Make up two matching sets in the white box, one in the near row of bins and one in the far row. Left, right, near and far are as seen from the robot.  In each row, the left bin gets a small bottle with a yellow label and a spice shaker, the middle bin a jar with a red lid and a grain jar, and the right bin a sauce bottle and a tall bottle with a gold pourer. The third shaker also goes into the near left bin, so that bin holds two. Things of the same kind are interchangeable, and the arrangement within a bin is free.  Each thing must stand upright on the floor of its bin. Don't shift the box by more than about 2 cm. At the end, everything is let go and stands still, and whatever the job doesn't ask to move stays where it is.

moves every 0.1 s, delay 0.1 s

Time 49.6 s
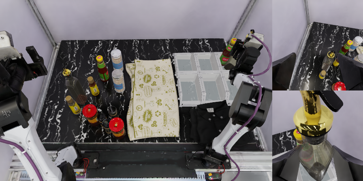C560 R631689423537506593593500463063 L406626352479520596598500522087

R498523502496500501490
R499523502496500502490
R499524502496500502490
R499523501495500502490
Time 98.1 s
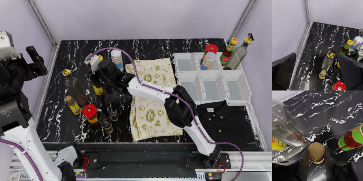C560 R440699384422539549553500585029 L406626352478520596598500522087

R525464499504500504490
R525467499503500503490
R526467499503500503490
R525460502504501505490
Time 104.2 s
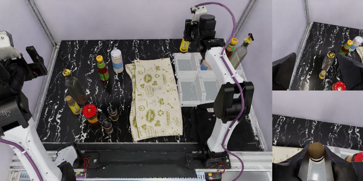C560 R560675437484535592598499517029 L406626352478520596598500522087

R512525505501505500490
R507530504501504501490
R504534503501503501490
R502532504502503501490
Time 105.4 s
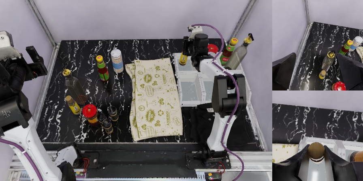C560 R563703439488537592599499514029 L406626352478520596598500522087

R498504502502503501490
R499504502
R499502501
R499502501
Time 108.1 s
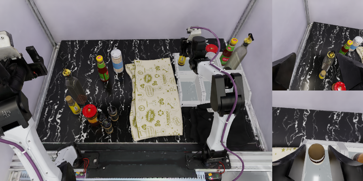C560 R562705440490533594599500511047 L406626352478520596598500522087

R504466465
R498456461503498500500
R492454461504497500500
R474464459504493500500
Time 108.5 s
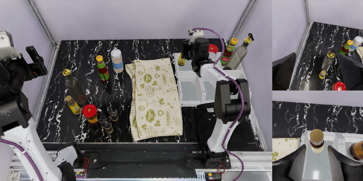C560 R563700430490536593599499511047 L406626352478520596598500522087

R458474457503490501500
R438484457503486501507
R428486458503484501507
R424486462505484501509
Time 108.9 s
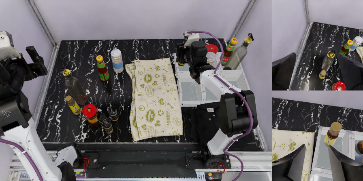C560 R549693418480533592598499522051 L406626352478520596598500522087

R423485464506484502505
R425484467507486503507
R427481469508486504500
R428478470509487505506
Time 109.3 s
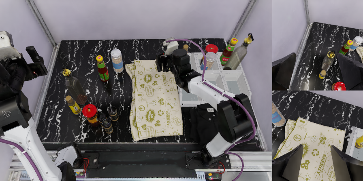C560 R523693406460533586591499542060 L406626352478520596598500522087

R427478471509487506500
R426480472509487506507
R424482474508487506505
R423483477507487507507
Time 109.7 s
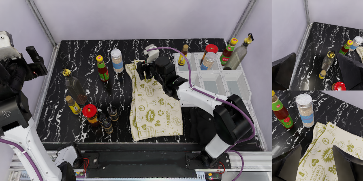C560 R499691394444528578581499559067 L406626352478520596598500522087

R421478478508487508500
R421474478508487509507
R420473477508486509500
R420473475507486509507
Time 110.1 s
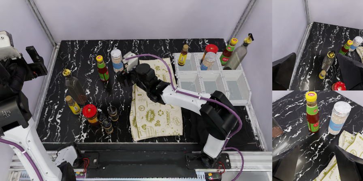C560 R474691384430524567569499572075 L406626352478520596598500522087

R420475474507485509500
R423476472506485508506
R426477471506485508500
R438478474505487508500
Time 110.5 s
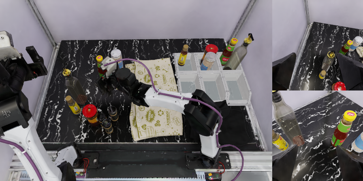C560 R450688376420518557558499582082 L406626352478520596598500522087

R447479476504488507500
R461482481503491505500
R470482486503493504500
R482486491502495503500
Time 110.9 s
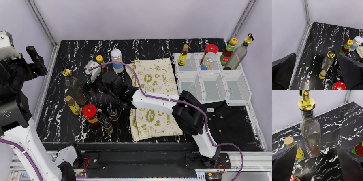C560 R434685369413512548549500587083 L406626352478520596598500522087

R489491494502497502500
R494495497
R495495498
R495495498
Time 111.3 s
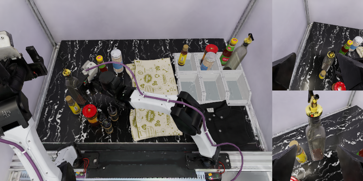C560 R432683367412511546547500588083 L406626352478520596598500522087

R495495497
R495495497
R496494498
R498495498
R499497500
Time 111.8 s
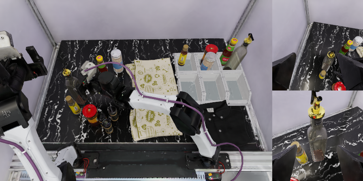C560 R431682367411510545546500589083 L406626352478520596598500522087

hold
hold
R494505504
R486510507
R479516511
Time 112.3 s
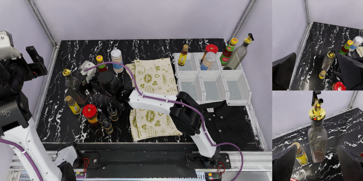C560 R430682367411509545545499589083 L406626352478520596598500522087

R475521513
R474523513
R474522513
R477519511
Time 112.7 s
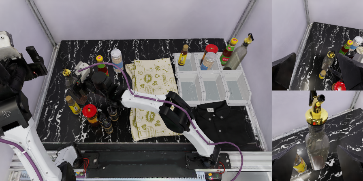C560 R421689371411509545545499589083 L406626352478520596598500522087

R479519509
R484516507
R488513505
R494510503
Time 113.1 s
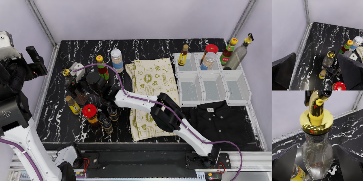C560 R415694375411508545545499589083 L406626352478520596598500522087

R498506501
R500503500499500498494
R500502500499500499494
R500502500499500499492
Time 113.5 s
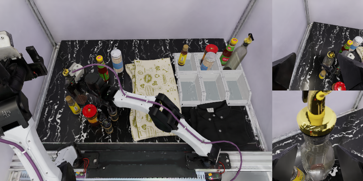C560 R413695375411508545545499589080 L406626352478520596598500522087

R500503500
R500504500499500499493
R500504500499500499495
R500503500499500499460
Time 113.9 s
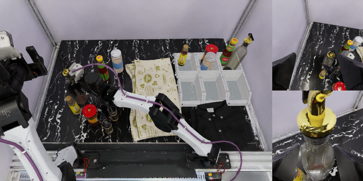C560 R413695375411509545545499589072 L406626352478520596598500522087

R500502500500500500460
R500500500500500500460
R500500500500500500460
R500500499500500500460
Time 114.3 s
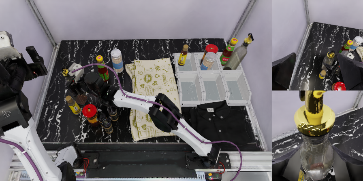C560 R413696375411510545545499589058 L406626352478520596598500522087

R500500499500500500460
R503486501501500502490
R506471502502500504490
R514456503502500504490
R521442504502500504490
R532438503501500503490
R539435501501500504490
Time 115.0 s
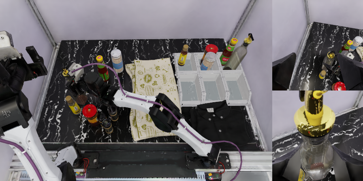C560 R414696375411512544545499590058 L406626352478520596598500522087

R535435504503501506490
R532431507505502509490
R522431507507502512490
R517431505507501513490
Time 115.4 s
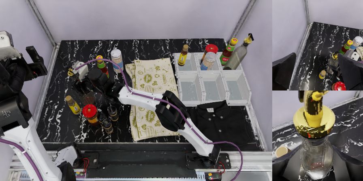C560 R422696374412521543544500590058 L406626352478520596598500522087

R515429504508501514490
R513429505508501514490
R513429505508501514490
R512429505508502514490
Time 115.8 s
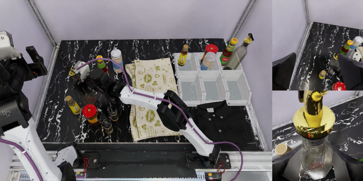C560 R423696374412522542544500590058 L406626352478520596598500522087

R512429506508502514490
R512429506508502514490
R512429506508502514490
R517429505508502514490
R518431503507501513490
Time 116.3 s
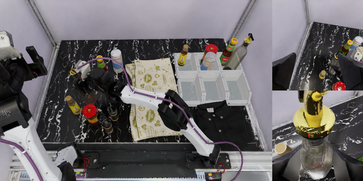C560 R424694375412522543544500590058 L406626352478520596598500522087

R517439500507500511490
R512449499506500510490
R509461497505499508490
R508470497504499507490
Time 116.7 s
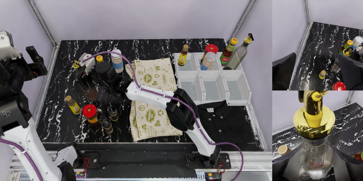C560 R430684376412517545546500589058 L406626352478520596598500522087

R508472497504499506490
R510468498504499507490
R507464499505499508490
R505461499506499508490
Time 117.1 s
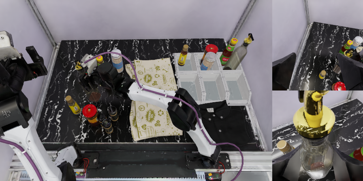C560 R432687376413520544545500589058 L406626352478520596598500522087

R502460498506499509490
R500463497506499508490
R500465497505499508490
R500466497505500508490
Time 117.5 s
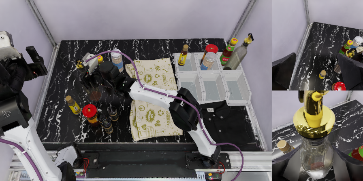C560 R433685376412519544545501589058 L406626352478520596598500522087

R500467498505500508490
R499472498505500507490
R499482499503500505490
R498496500
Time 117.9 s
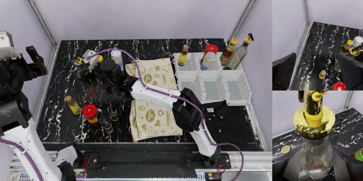C560 R433676375411511545545500589058 L406626352478520596598500522087

R498507501
R498512501499500497490
R498512501499500497490
R499512501499500497490
R499512501499500497490
R499512501498500497490
R499511501498500497490
R499511501
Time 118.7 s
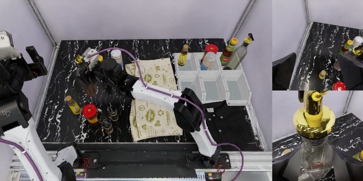C560 R433673375411508545545499589058 L406626352478520596598500522087

R499510501
R498508501
R498506501
R498505501
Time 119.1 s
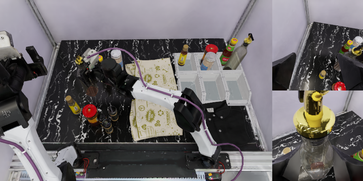C560 R434675375411510545545499589058 L406626352478520596598500522087

R498504501
R498501501
R499498500
R500495500
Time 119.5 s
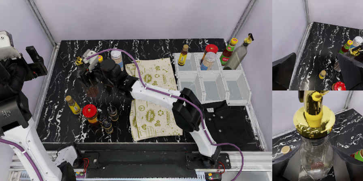C560 R433677376411512545545500589058 L406626352478520596598500522087

R500493500
R500493500
R507492501501502502490
R514491502501503502490
R529490503501507502490
R543488502501509502490
R563479505501514502490
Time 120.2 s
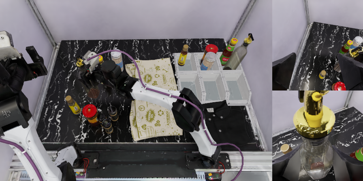C560 R434679375412513545545500589058 L406626352478520596598500522087

R576463510503518505490
R584452514505521508490
R587452514506523509490
R586460513506523508490
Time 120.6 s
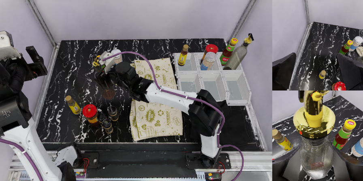C560 R455679377419518556557499582058 L406626352478520596598500522087

R585472511504523506490
R585483511502523504490
R586489511501523503490
R587492510500523502490
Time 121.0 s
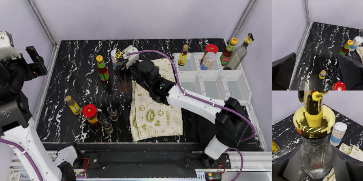C560 R479670380431511572572498570058 L406626352478520596598500522087

R587495509500523502490
R587499507499522501490
R586504506498522500490
R586509506497521499490
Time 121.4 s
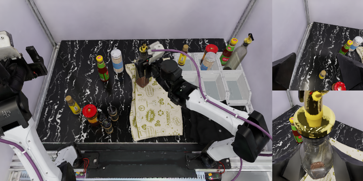C560 R503664383447506584584498554058 L406626352478520596598500522087

R585512506496521499490
R584514505495521498490
R582516504495521499490
R581516503495520499490
